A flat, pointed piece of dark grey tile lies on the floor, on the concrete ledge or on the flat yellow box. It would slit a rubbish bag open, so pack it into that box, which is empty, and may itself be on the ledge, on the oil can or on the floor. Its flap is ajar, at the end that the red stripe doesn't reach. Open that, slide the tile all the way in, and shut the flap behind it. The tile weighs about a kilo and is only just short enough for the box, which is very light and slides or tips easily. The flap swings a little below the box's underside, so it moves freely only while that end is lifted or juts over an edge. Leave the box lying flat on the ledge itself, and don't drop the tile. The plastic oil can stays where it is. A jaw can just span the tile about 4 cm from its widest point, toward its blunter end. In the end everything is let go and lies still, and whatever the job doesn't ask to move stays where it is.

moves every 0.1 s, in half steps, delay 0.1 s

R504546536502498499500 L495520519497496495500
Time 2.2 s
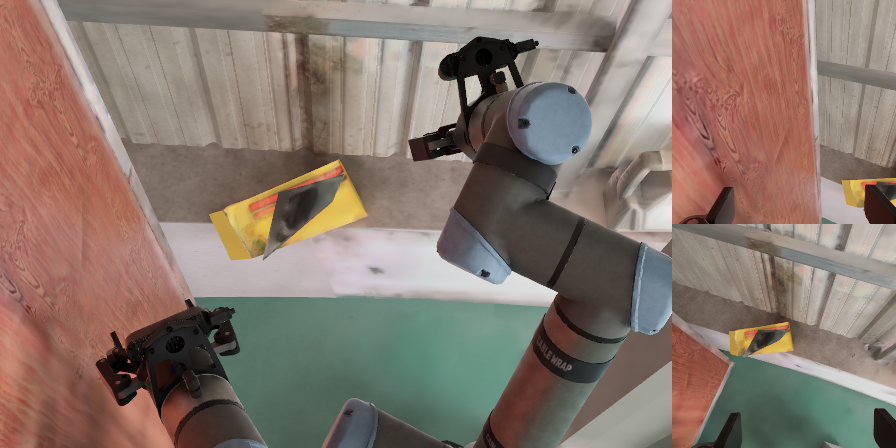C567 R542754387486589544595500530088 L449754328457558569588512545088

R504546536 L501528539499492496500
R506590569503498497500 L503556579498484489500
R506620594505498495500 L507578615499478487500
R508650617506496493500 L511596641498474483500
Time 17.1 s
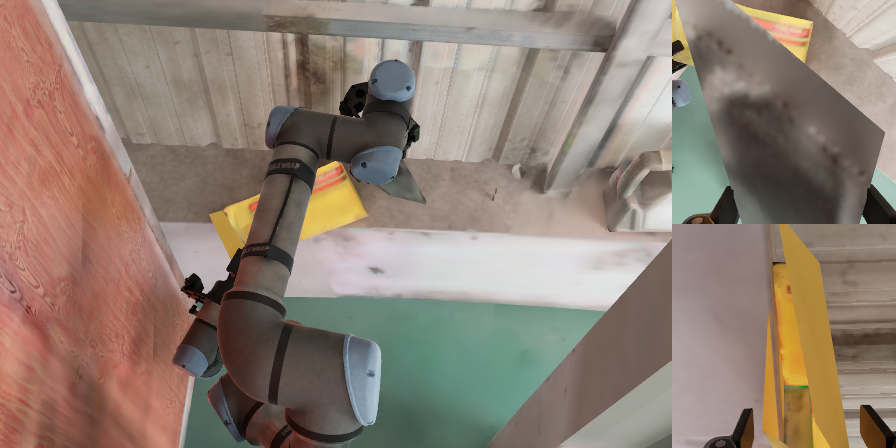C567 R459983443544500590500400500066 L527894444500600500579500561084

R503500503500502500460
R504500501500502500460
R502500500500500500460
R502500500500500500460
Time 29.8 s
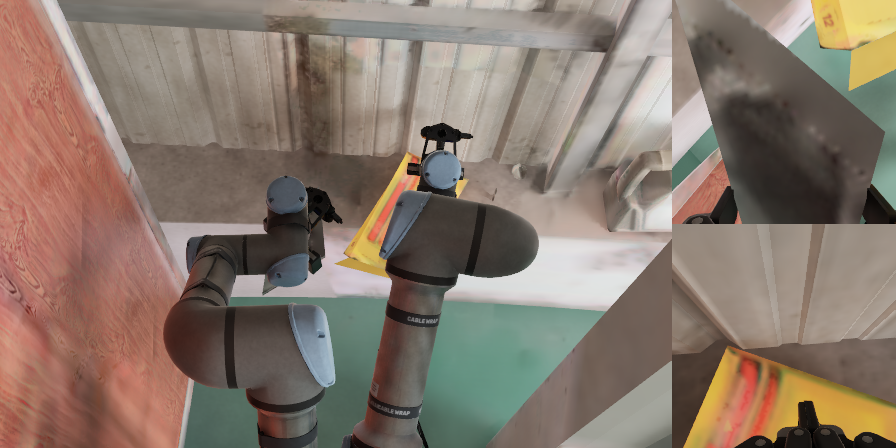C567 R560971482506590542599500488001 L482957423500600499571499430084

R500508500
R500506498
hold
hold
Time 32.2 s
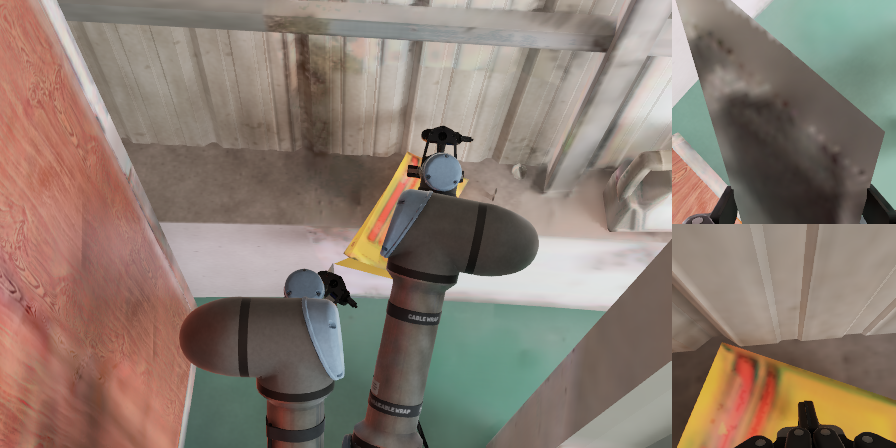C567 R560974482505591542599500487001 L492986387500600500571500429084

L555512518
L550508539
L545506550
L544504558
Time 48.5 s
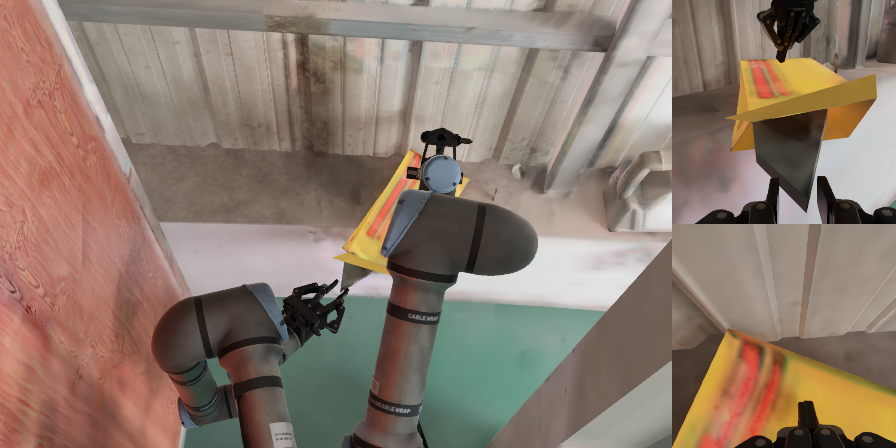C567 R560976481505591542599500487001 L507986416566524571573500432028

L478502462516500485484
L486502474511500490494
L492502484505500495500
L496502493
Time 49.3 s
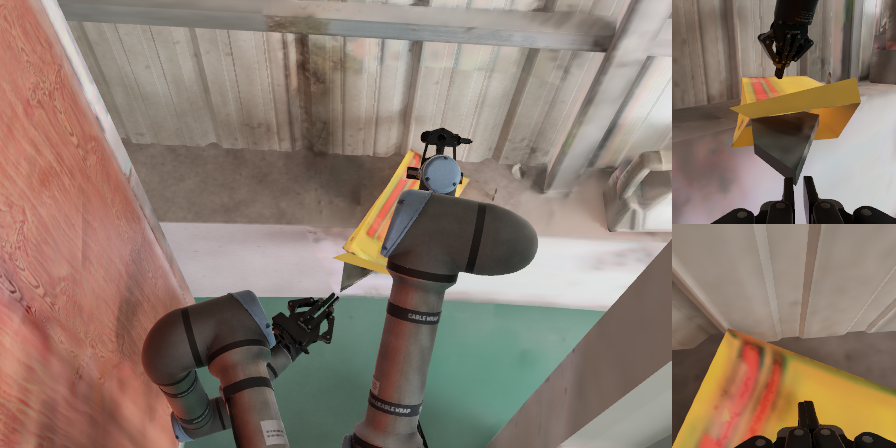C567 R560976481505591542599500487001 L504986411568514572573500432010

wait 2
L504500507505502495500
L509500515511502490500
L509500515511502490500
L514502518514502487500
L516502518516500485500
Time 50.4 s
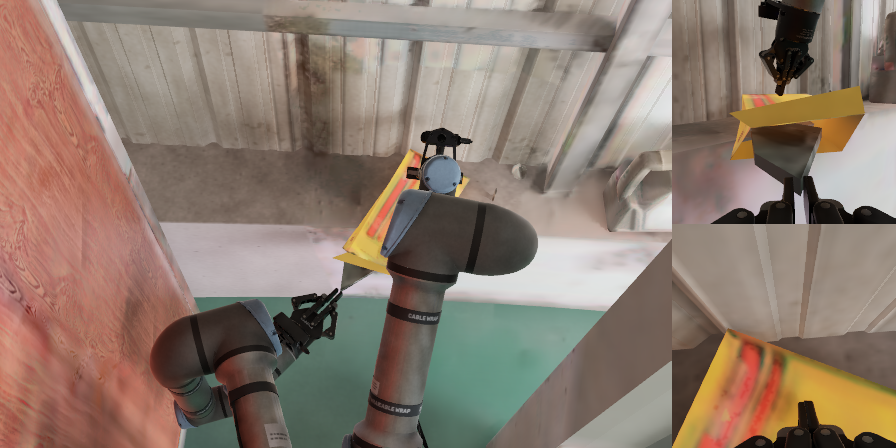C567 R560976481505591542599500487001 L506986414569502573573500431010

L511492515
L511492515
L511492515
L514492520
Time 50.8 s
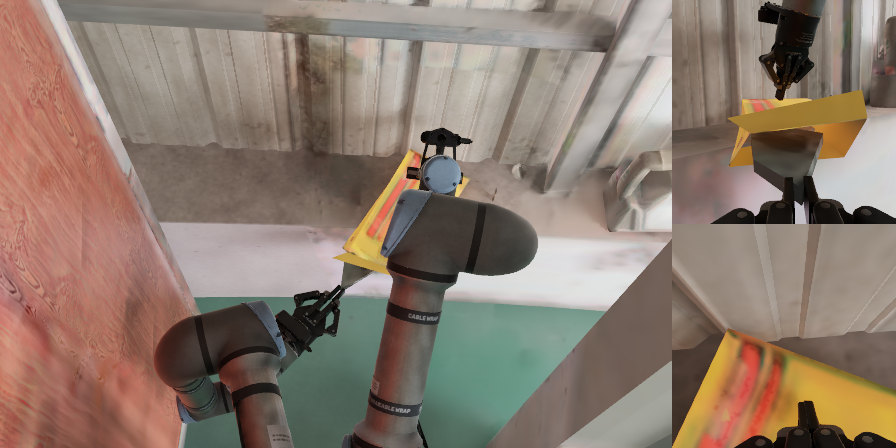C567 R560976481505591542599500487001 L508986416569500573573500431010

L515492524
L513492522
L515494524
L515494524
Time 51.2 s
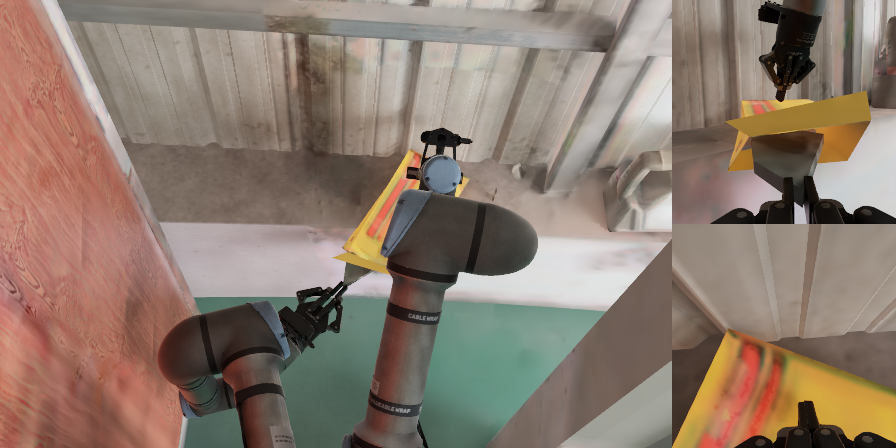C567 R560976481505591542599500487001 L509985418569500573573500431010

L513494522
L515494524
L515494524
L513494522
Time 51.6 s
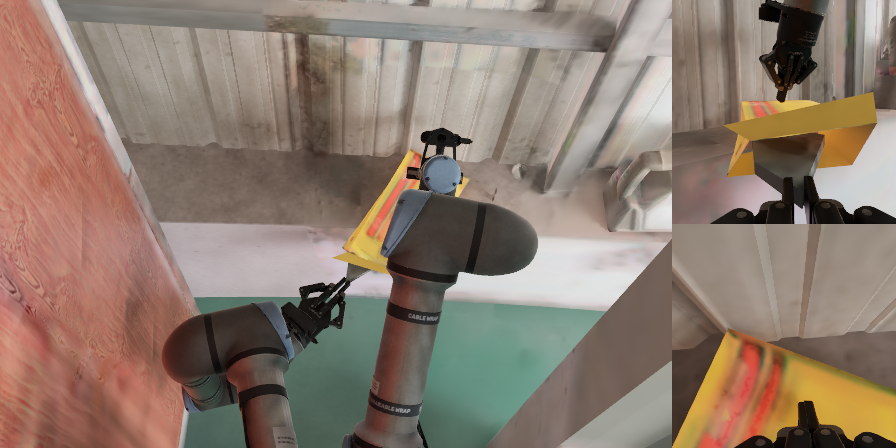C567 R560976481505591542599500487001 L511985420569500573573500431011

L513494524
L515494524
L513496522
L515496524
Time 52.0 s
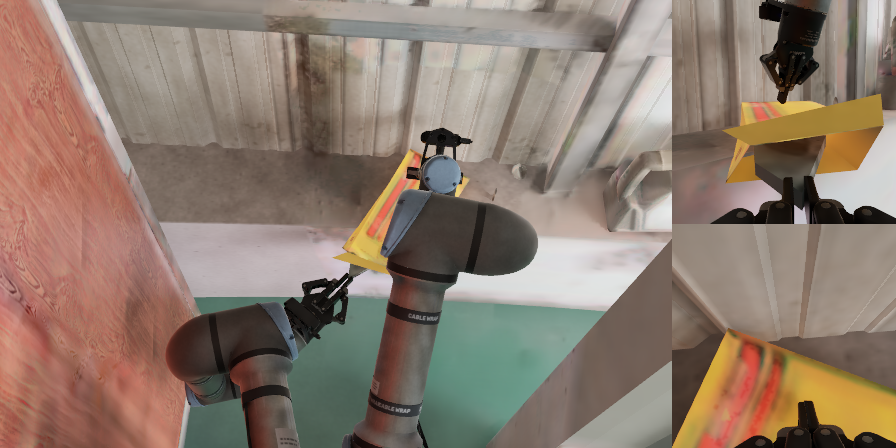C567 R560976481505591542599500487001 L513985423569500573573500431011

L515496524
L513496522
L515496522
L515496522
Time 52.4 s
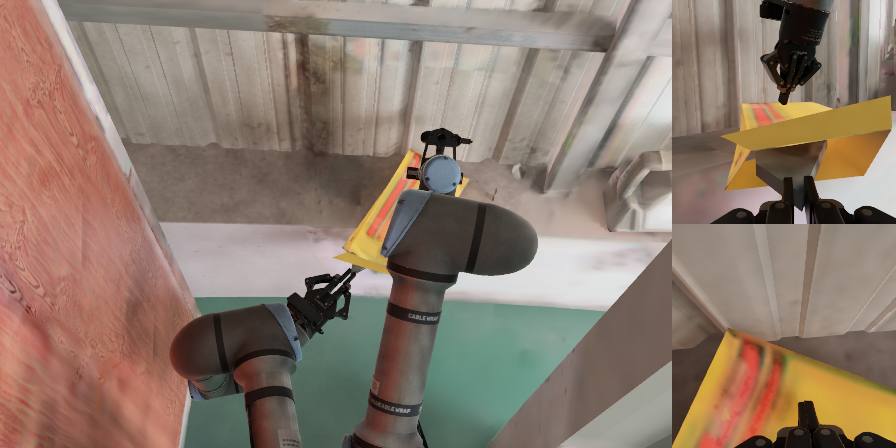C567 R560976481505591542599500487001 L514985425569500573573500431011

L514496520
L514496520
L513496522
L512496519
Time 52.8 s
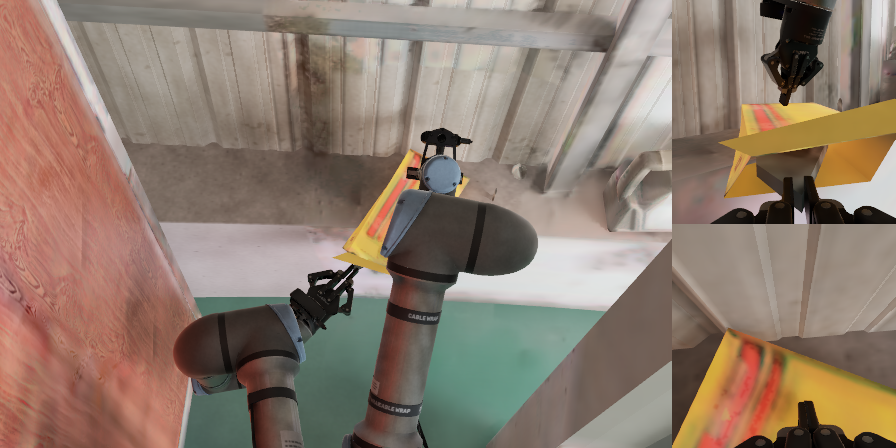C567 R560976481505591542599500487001 L516984428569500573573500431011

L514498520
L514498520
L514498518
L511498515
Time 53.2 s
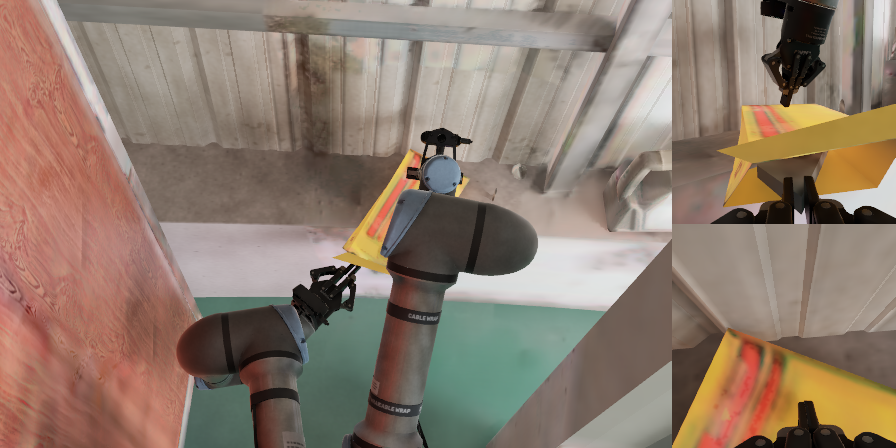C567 R560976481505591542599500487001 L517984430569500573573500431011

L509498513
L509498513
L509498513
L509500513
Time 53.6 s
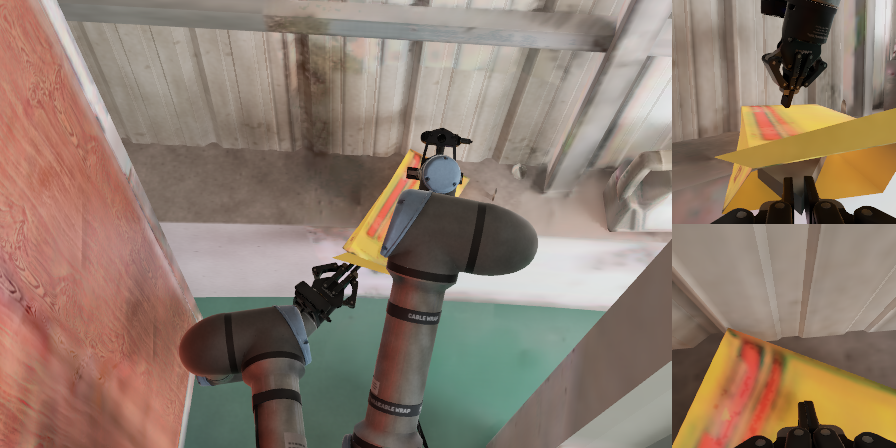C567 R560976481505591542599500487001 L518984432569500573573500431011

L509500513
L508500510
L508500510
L508500508
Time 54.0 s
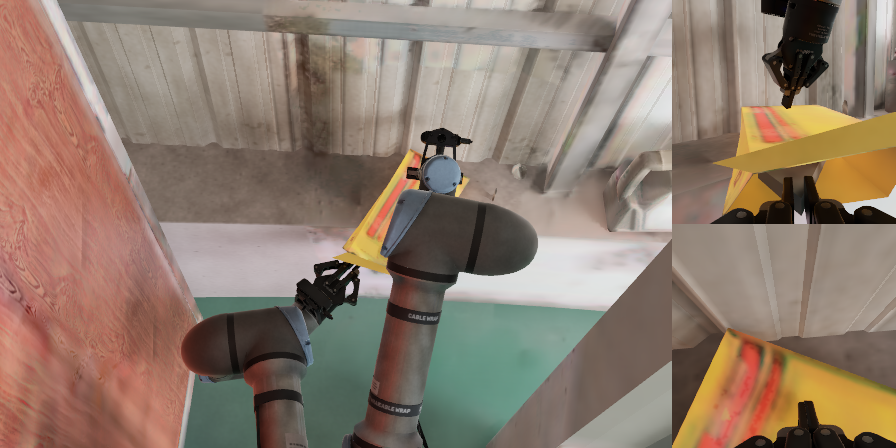C567 R560976481505591542599500487001 L519984433569500573573500431011

L506500508
L506500508
L506500508
L506500508
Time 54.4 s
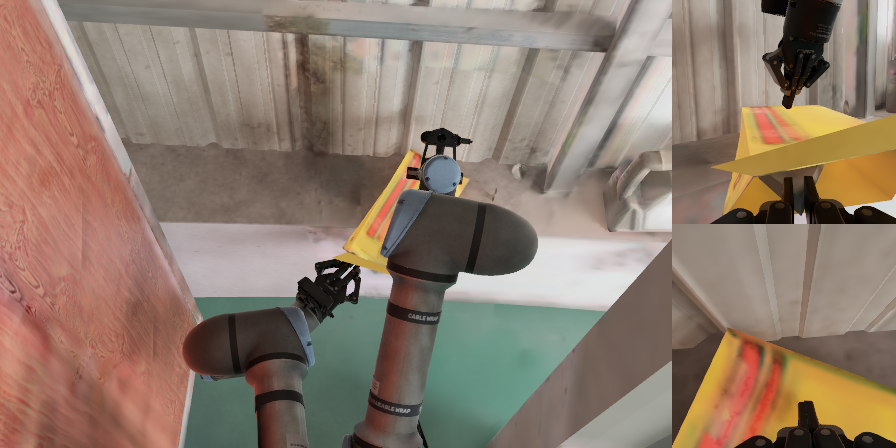C567 R560976481505591542599500487001 L519984434569500573573500431011

L506498508
L507498506
L507498506
L507500506
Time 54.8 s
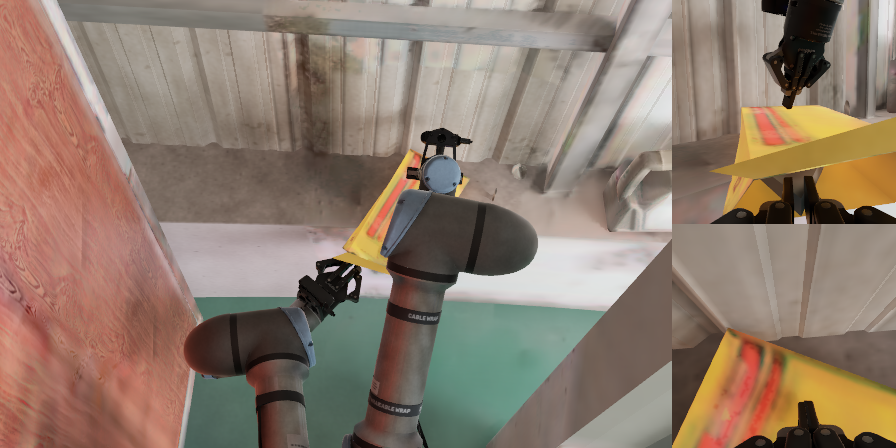C567 R560976481505591542599500487001 L520984435568500573573500432011

L506500508
L506500508
L505500505
L503500503
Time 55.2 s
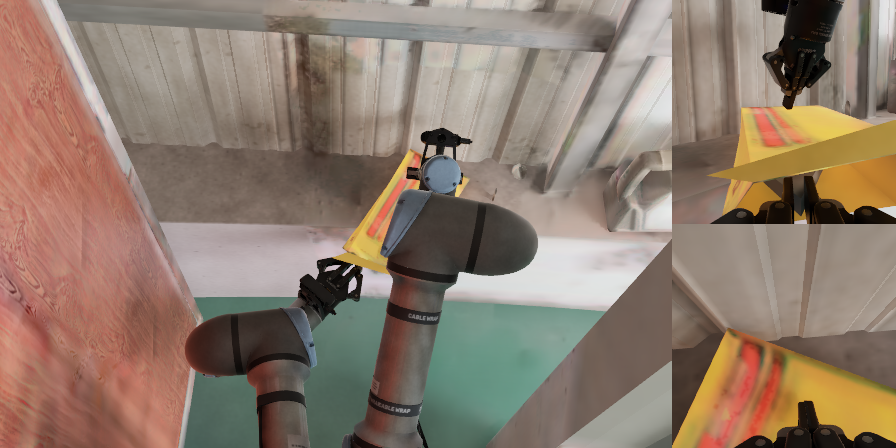C567 R560976481505591542599500487001 L521984436569500573573500431011

hold
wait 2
L502500500500498500506
L502500500500498500506
L502500500500498500506
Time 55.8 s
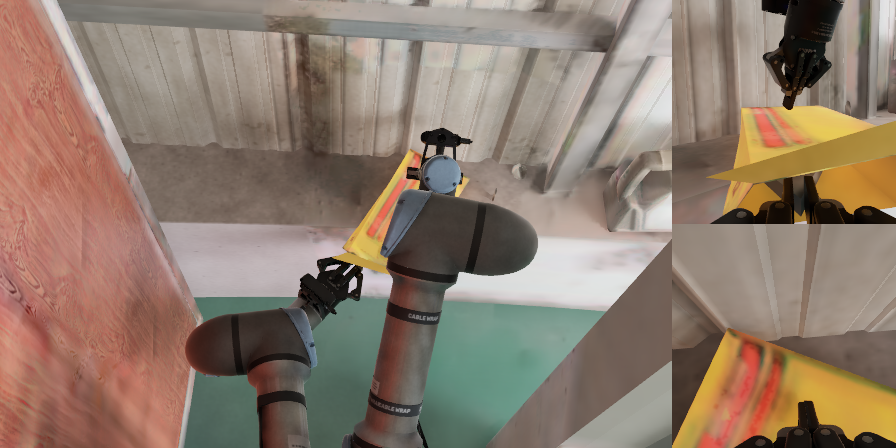C567 R560976481505591542599500487001 L521984436568500573573500432011

L502500500500500500506
hold
hold
hold
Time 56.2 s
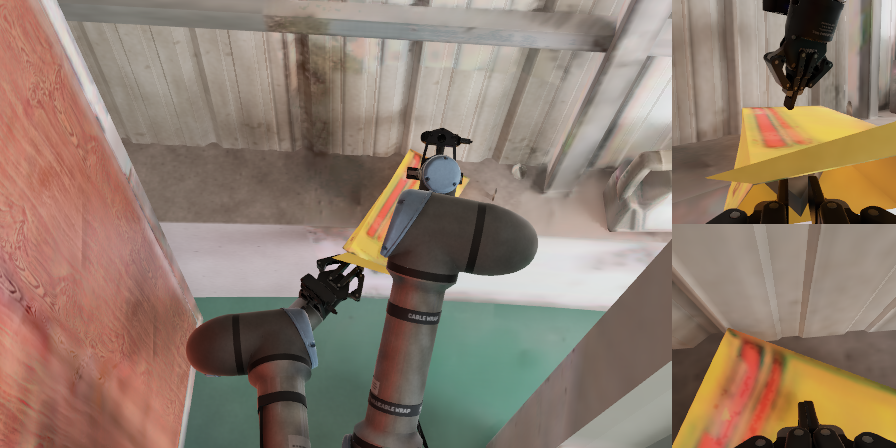C567 R560976481505591542599500487001 L521984436568500573573500432017

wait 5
L486498482495498503500
L472498462490496506500
L460494443487494511500
L451488432484492515500
L448470426481494518500
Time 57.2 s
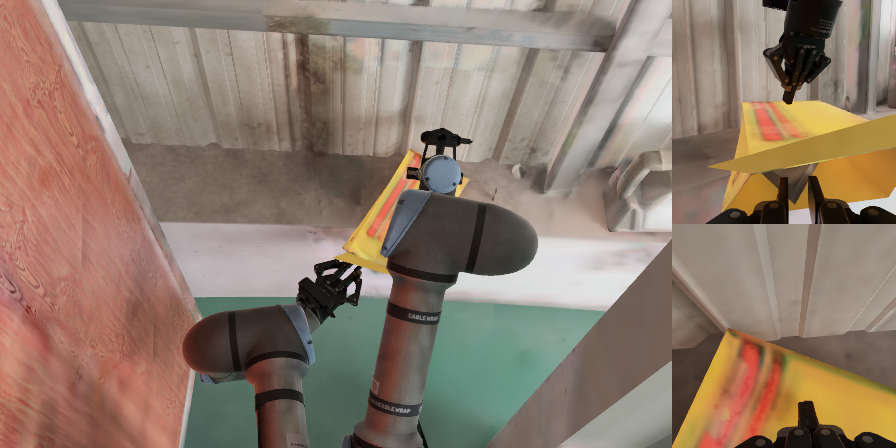C567 R560976481505591542599500487001 L519984432567504574574499433017

L447454423478494521500
L454428433476496523500
L462410445474496522500
L480402471477496519500
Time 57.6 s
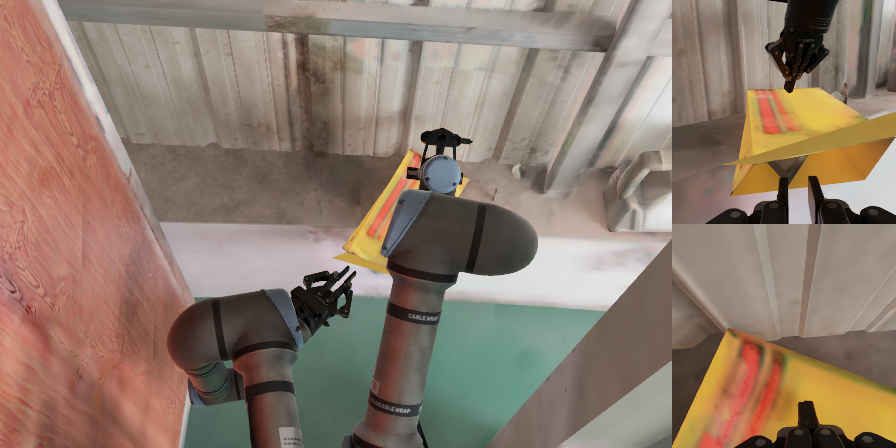C567 R560976481505591542599500487001 L513979424565516575575500434017

L496400493479494518500
L516424520485494513500
L533450543489494510500
L539476551492494506500
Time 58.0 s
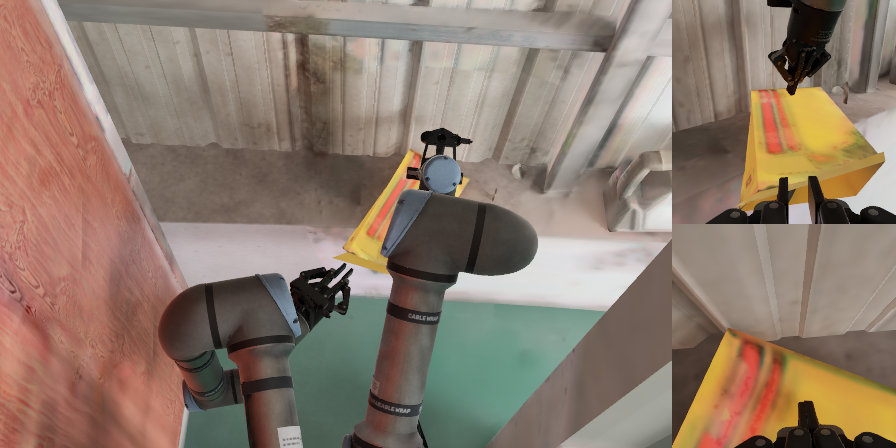C567 R560976481505591542599500487001 L512968422562527574577499436017

L540494555495494505500
L529512542497494503500
L518524527
L507532512502498499500
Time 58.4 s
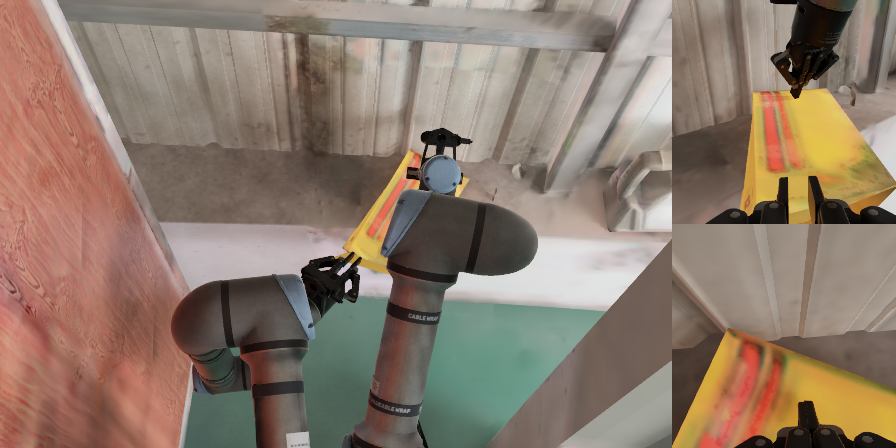C567 R560976481505591542599500487001 L516967428559531575578500438017

L498540500505500497500
L492540490510502494500
L489540485513504491500
L485542484515504487500
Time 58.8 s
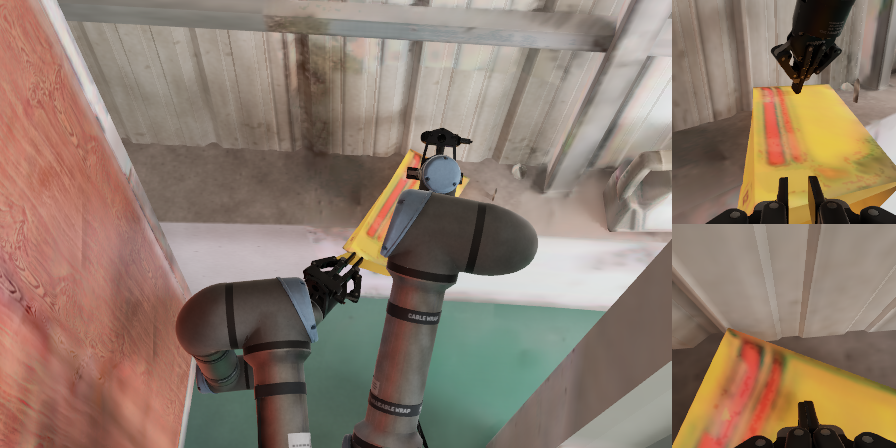C567 R560976481505591542599500487001 L517971429559529575578500438017

L485544484518506484500
L486548488521506482500
L489552493523506481500
L492554498526506479500
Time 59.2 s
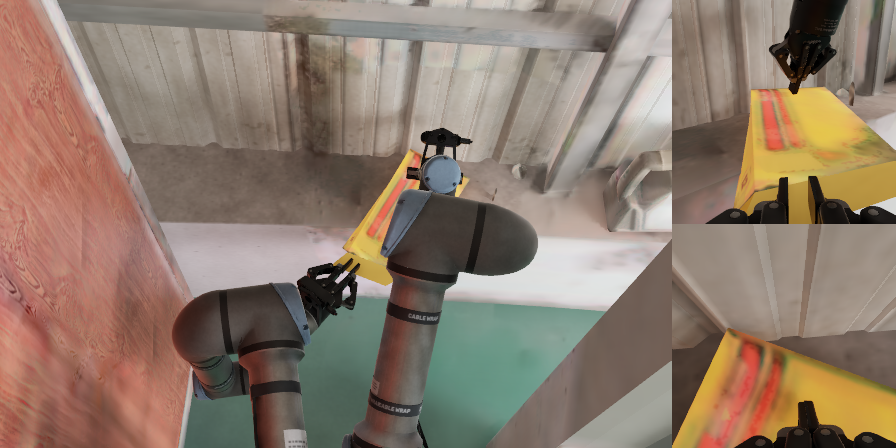C567 R560976481505591542599500487001 L515977427563519576577500436017

L495554503526506479500
L500550510526506478500
L504548515526506479500
L508540518524504479500
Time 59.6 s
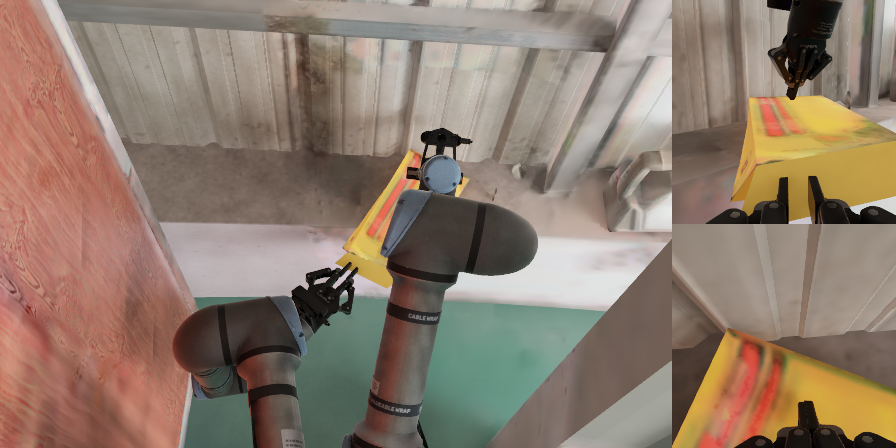C567 R560976481505591542599500487001 L515984428566504575575500434017

L510536519521504482500
L514530520518504484500
L516526518516504485500
L513518514513504489500
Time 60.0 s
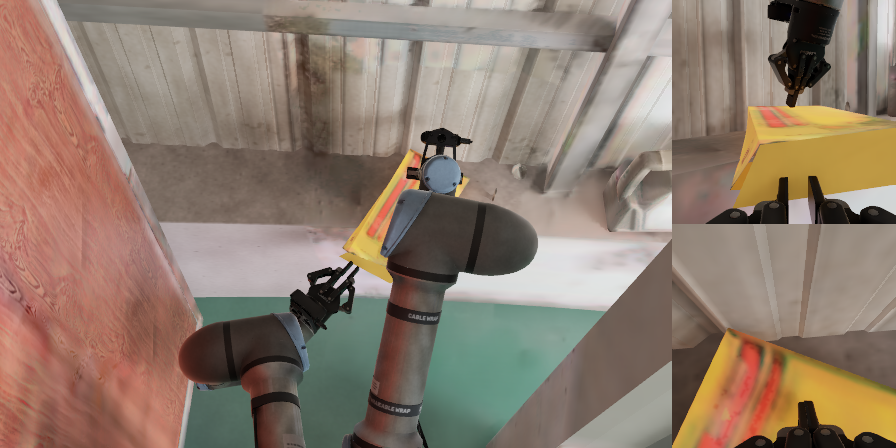C567 R560976481505591542599500487001 L516988431567492574574500433017

L508512510508502492500
L505506505505502495500
L501504502
hold
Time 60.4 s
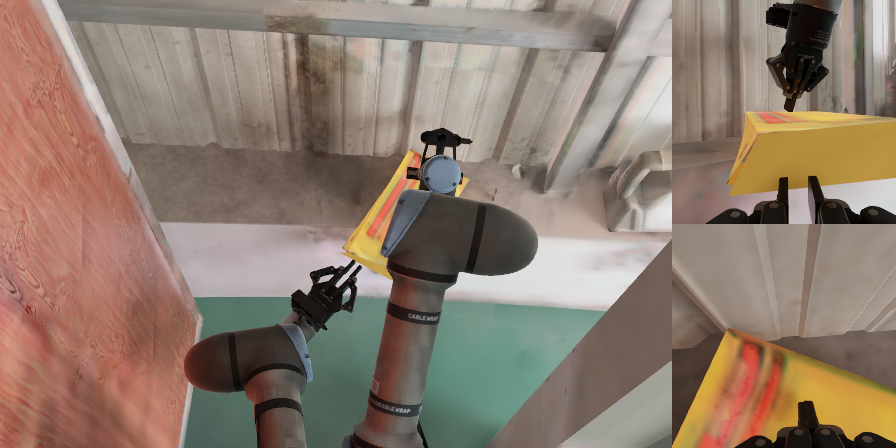C567 R560976481505591542599500487001 L517989432568488573573500432017

hold
L500500500
L501500502
hold
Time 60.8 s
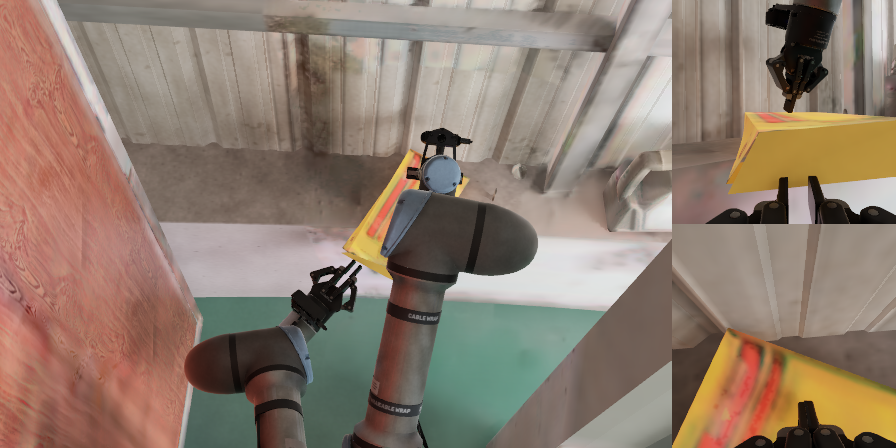C567 R560976481505591542599500487001 L517990432568487572573500432017

L503500503
L503500505
L503500505
L503500505
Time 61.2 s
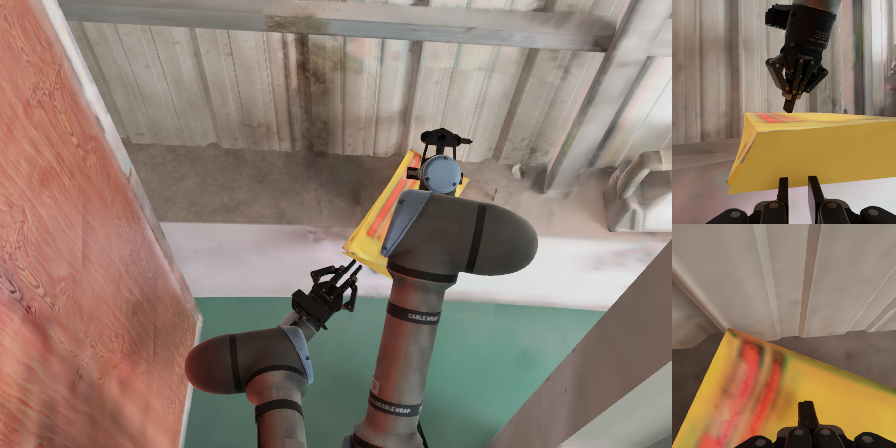C567 R560976481505591542599500487001 L517990432568487572573500432017

L503500505
L503500505
L505500505
L505500505
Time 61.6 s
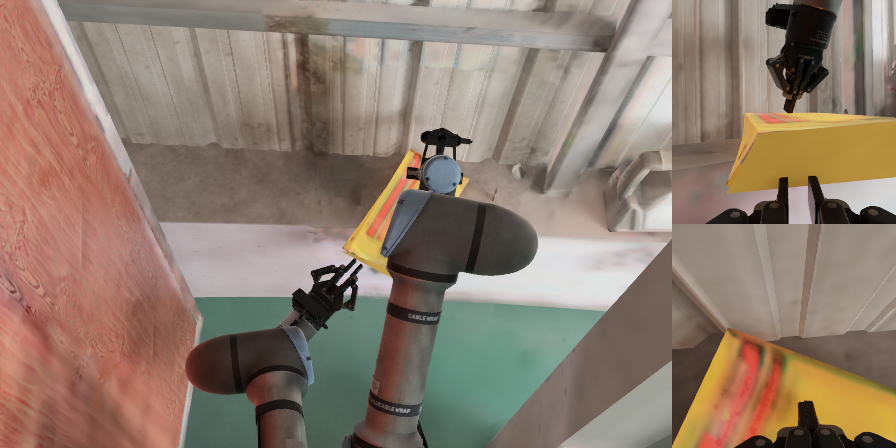C567 R560976481505591542599500487001 L517990433568487572573500432017

L505500505
L505500505
L505500505
L505500505
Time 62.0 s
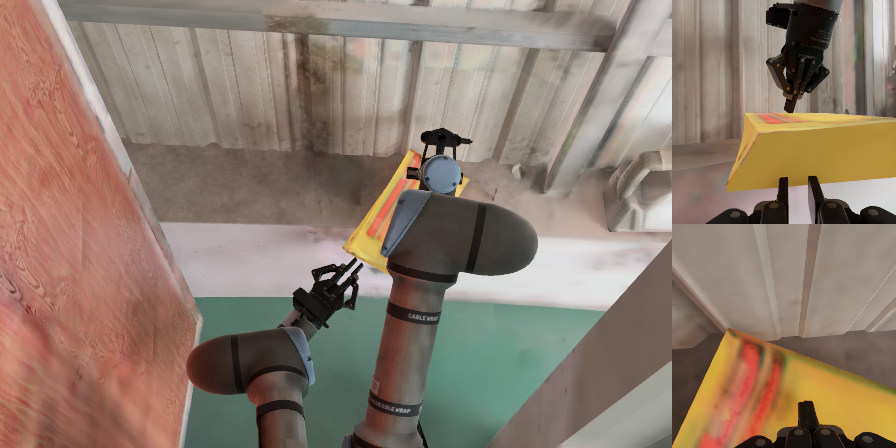C567 R560976481505591542599500487001 L518989433568487572573500432017

L503500505
L503500505
L503500505
L505500505
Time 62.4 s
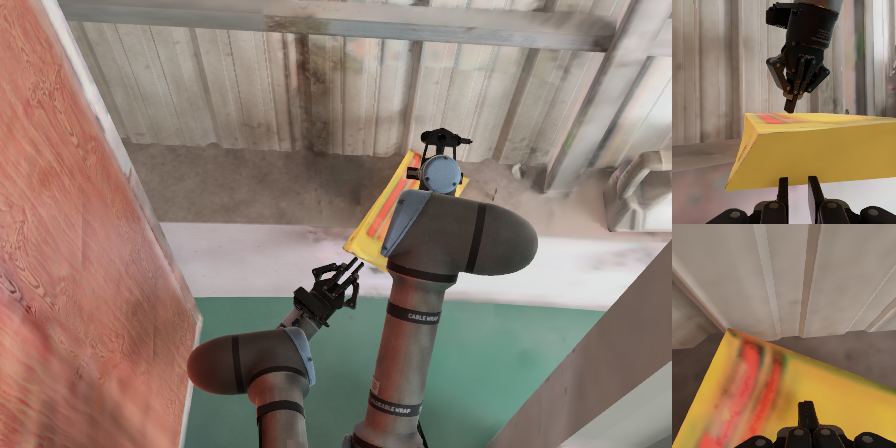C567 R560976481505591542599500487001 L518989434568487572573500432017

L500500500
hold
L499500498
L497500497
L497498497
L496496499
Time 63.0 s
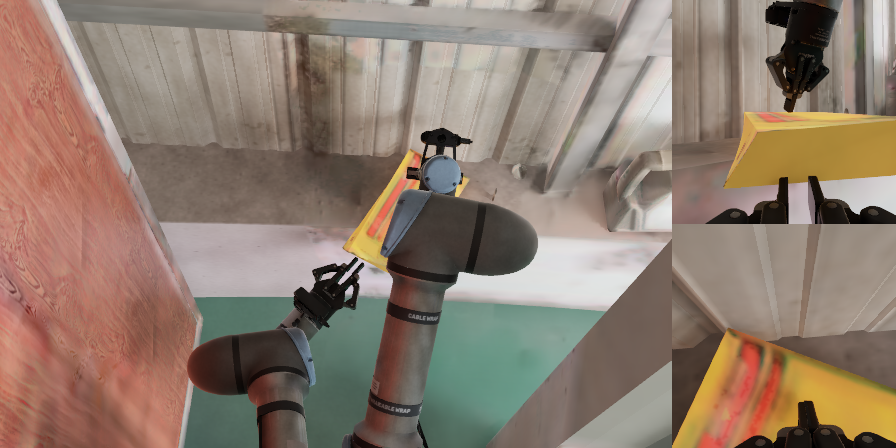C567 R560976481505591542599500487001 L518990433568487572573500432017

L498496501
L498496501
L498496501
L505506489500498500500
L510516476500494502500
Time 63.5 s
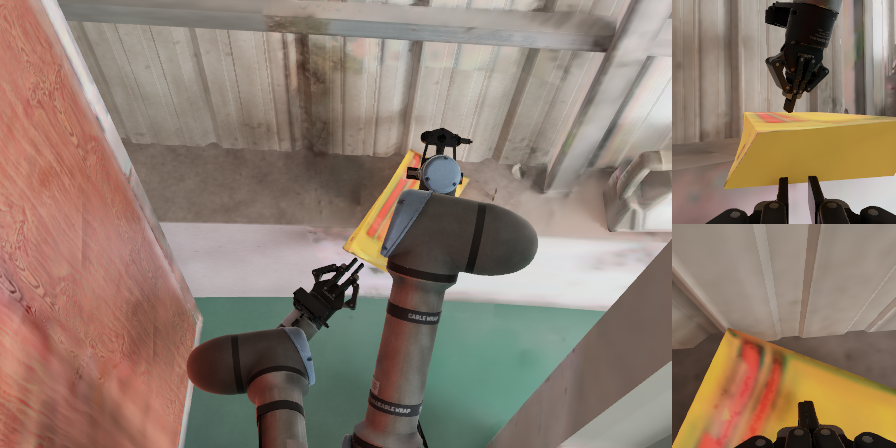C567 R560976481505591542599500487001 L518990433568487572573500432017

L529530466500488502500
L547542458500484502500
R500480500 L559542469500482500500
R500460500 L566536483500482500500
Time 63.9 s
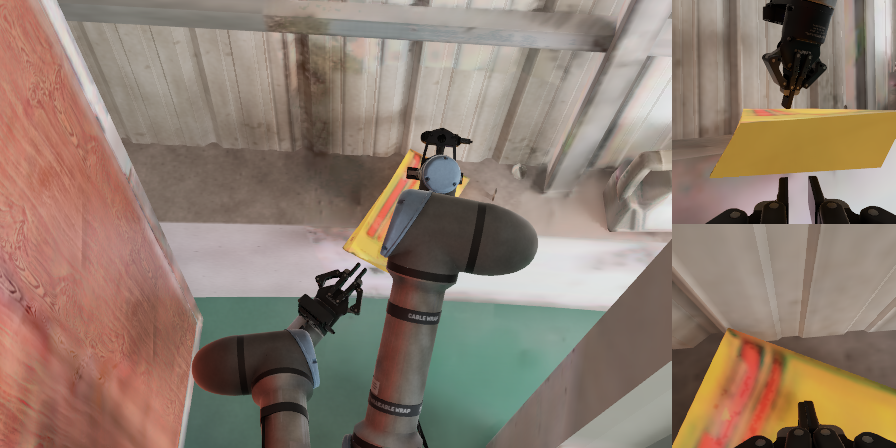C567 R560976481505591542599500487001 L521992430565488575576500435017

R502432492500500500540 L566524506500482500500
R506408485502500500540 L566512524500484500500
R512386468502500500540 L554500525500488500500
R518370453502500500540 L540490522500492500500
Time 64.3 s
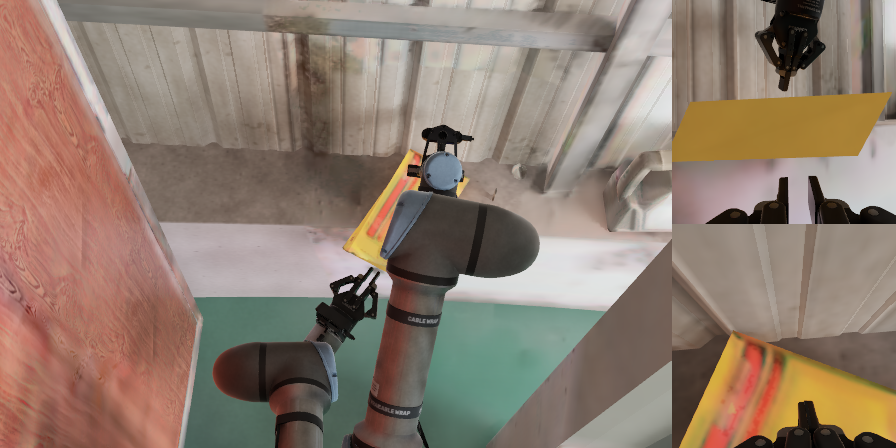C567 R560970480505591542599500487008 L528995430559487580580500440017

R522360444502500500540 L525482514
R524354436500500500540 L515476508
R520374443500500500540 L507470504
R518396453500500498540 L504470501
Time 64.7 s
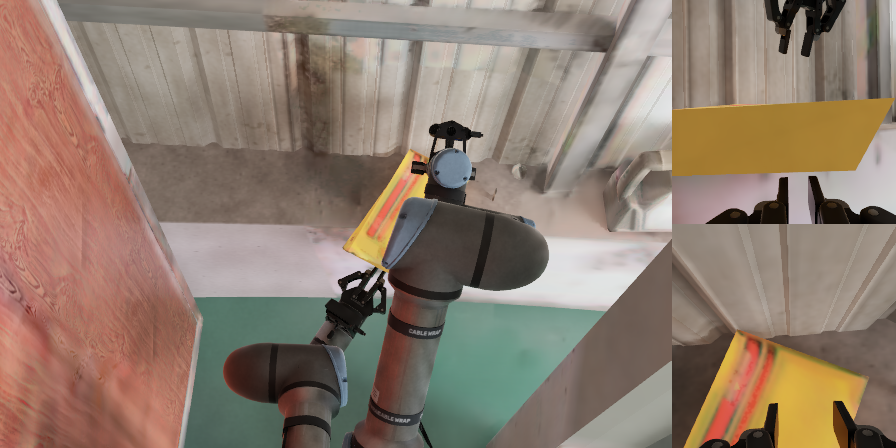C567 R563955474505591542599501487047 L532993432557487581582500443017

R512430468502498499535 L482476506500498500500
R507456481502498499520 L460482513500496500500
R504474491502498500509 L439488520500494500500
R501484496502500500507 L425492527500492500500
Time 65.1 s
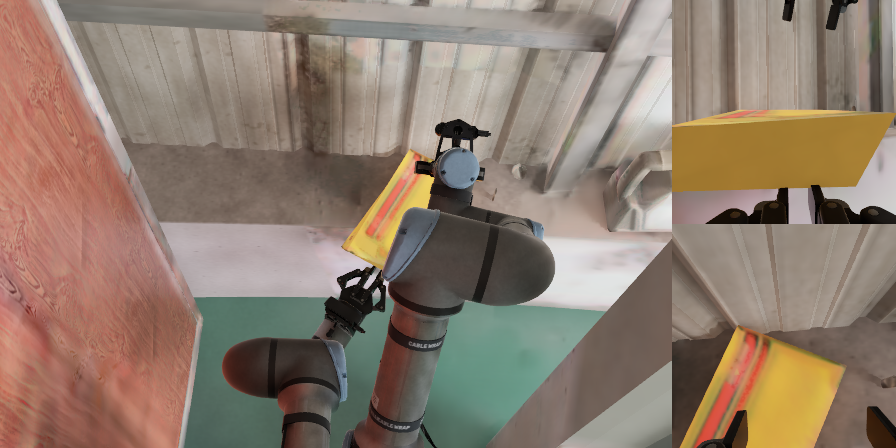C567 R564945469505591542599500487087 L529990433556488582582500443017

R500490500 L418494533500490500500
R500492502 L415496537500490500500
R500494502 L416498541500490500500
R501494502 L419498544500492500500
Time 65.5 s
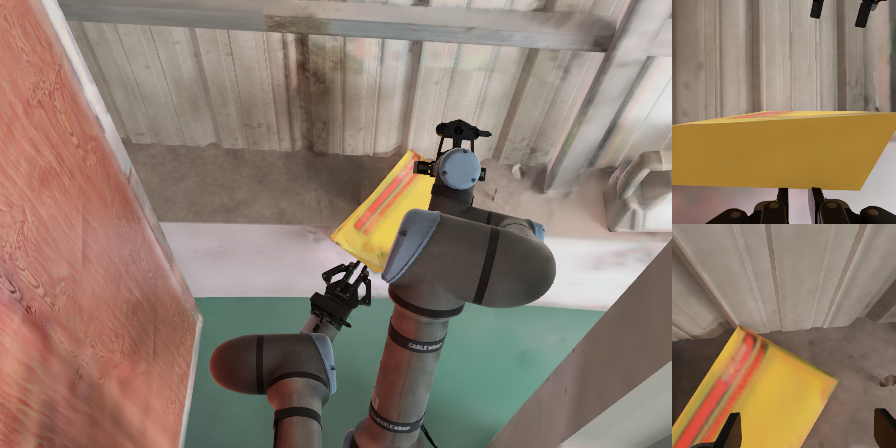C567 R564944468505591542599501487088 L520990437553488584585500447017

R500496502 L425498547502492500500
L429498546502492500500
L433502546500492500500
L437502546500492500500
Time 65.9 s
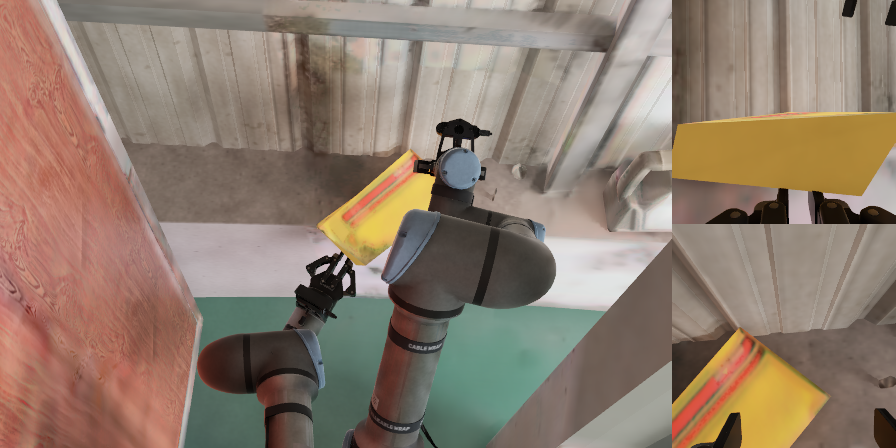C567 R564943469505590542599501487088 L512989442550488585586500449017

L452508538
L464514528
L479520518
L487524509
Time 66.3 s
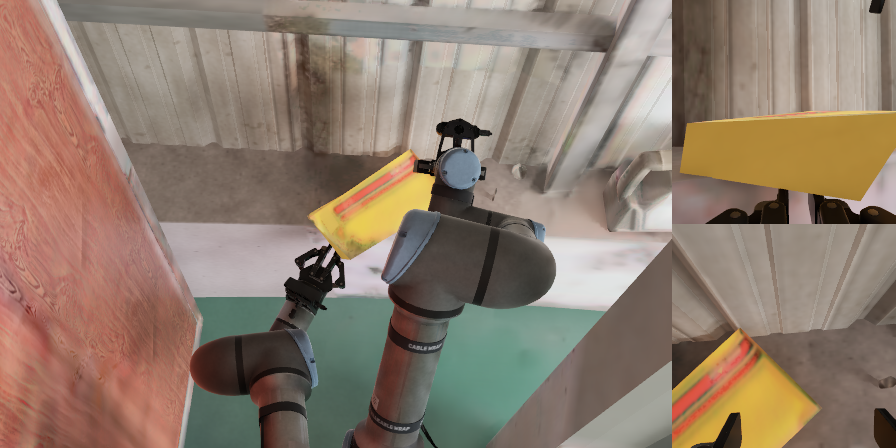C567 R564943469505590543599501487088 L505990447548488587588500452017

L495528505
L498532501
L500526500
L500518498
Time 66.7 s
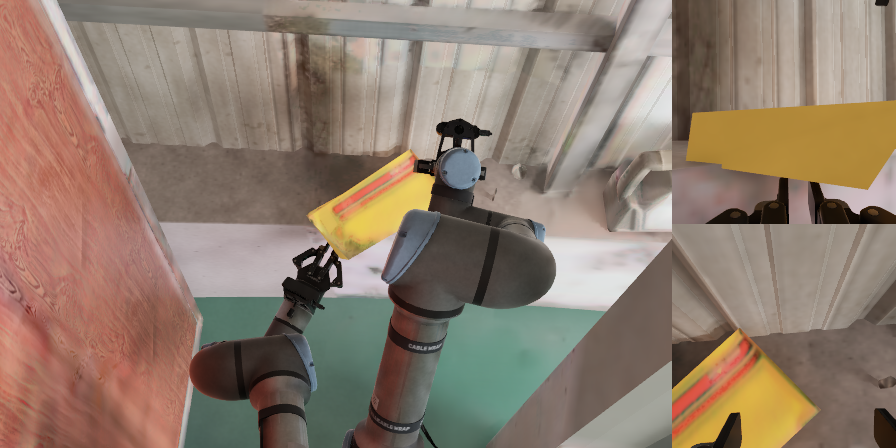C567 R565943469505590543599501487088 L504993448548487587588500452017

L500512498
L500508498
L500506498
L500504498
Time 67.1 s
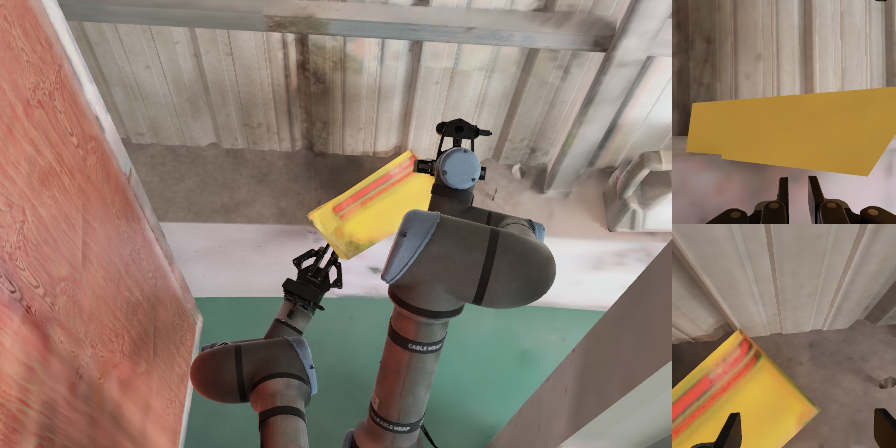C567 R564943469505590543599501487088 L504994448548487587588500452017

L500504500
hold
hold
L499504471
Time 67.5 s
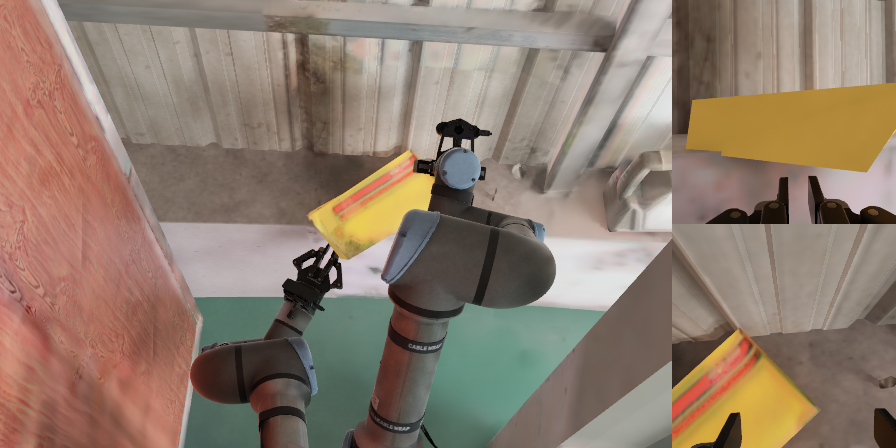C567 R564943469505590542599501487088 L504994448548488587588500452017

L498506440
L497506411500500500540
L498504397500500500540
L501502387502500500540
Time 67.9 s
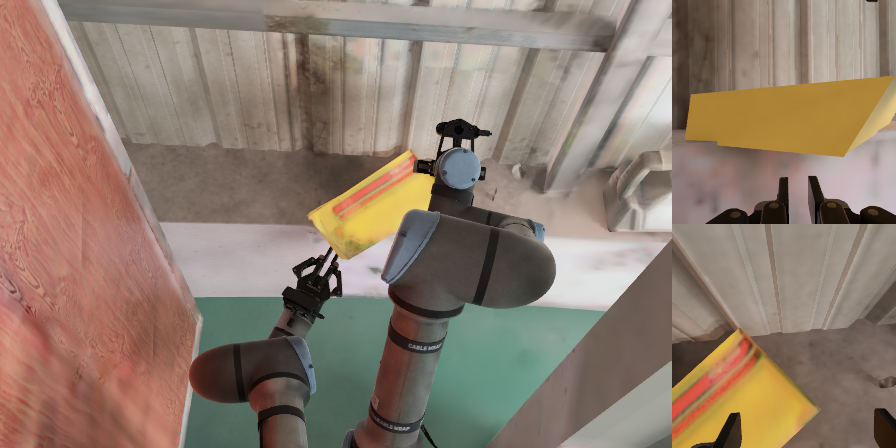C567 R564944469505590542599501487088 L504996442548488587588500452017

L502500381502500500540
L504498398502500500540
L504496417500500500540
L503494445500500500533
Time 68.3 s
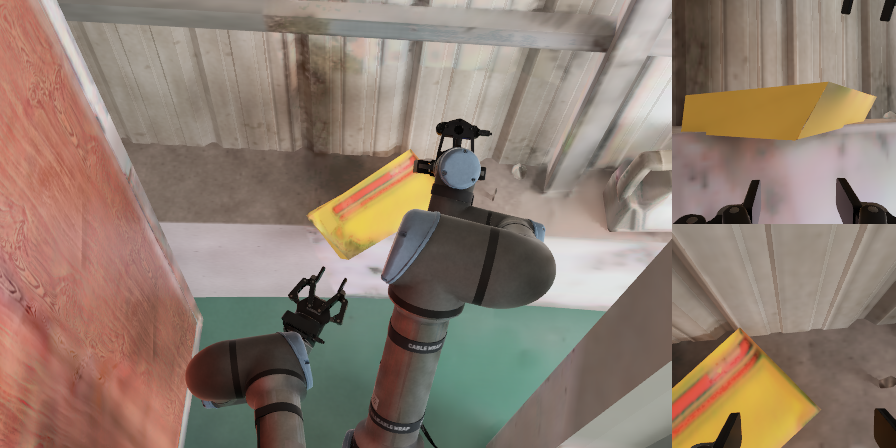C567 R564944469505590542599501487088 L504996428548488587588500452056

L502494467500500500531
L500494484500500500527
L500496492500500500515
L499496498
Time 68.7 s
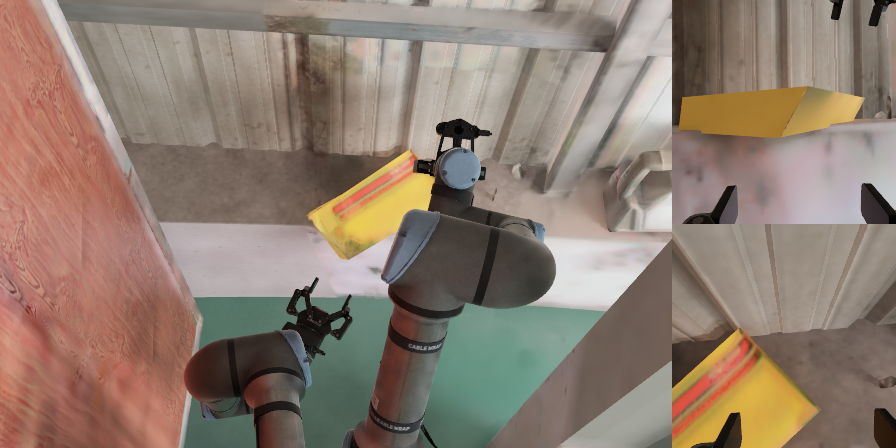C567 R564944469505590542599501487088 L505996422548488587588500452088

hold
hold
hold
hold
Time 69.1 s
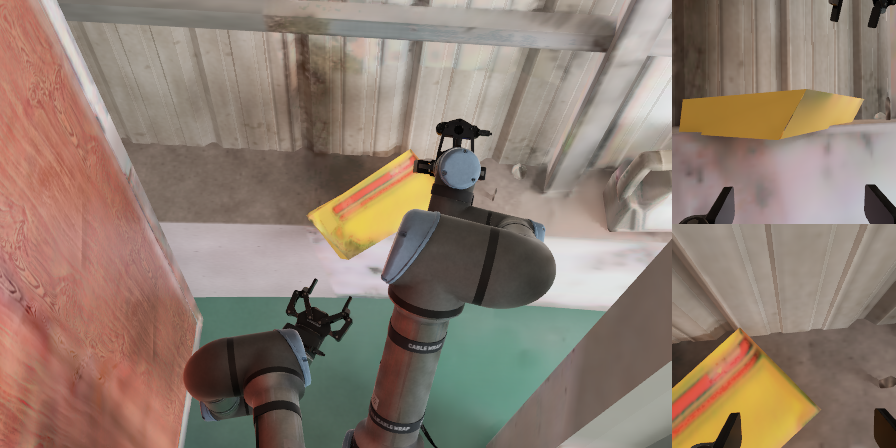C567 R564944469505590542599501487088 L504996422548488587588500452087

hold
hold
hold
hold
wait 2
